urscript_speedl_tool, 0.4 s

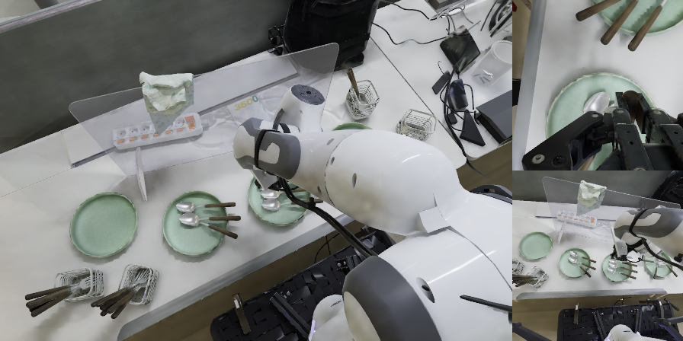R 12 853 316, -27 94 -19, -56 1 83, 15. Camera 1039, 0 92 38, 100 0 0

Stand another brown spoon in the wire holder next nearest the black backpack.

speedl(in_tool([-0.111, 0.014, -0.092, -0.13, 0.22, 0.29]), a=5)
rq_move(255)
